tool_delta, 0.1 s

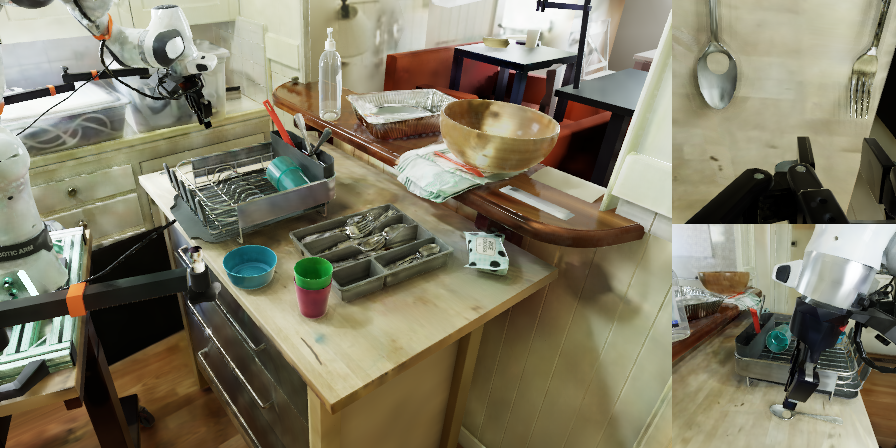R -399 521 1436, 13 98 17, -65 -5 76, 31. Camera 684, 0 52 85, 100 -1 0

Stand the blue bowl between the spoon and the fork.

R527468480499503489499
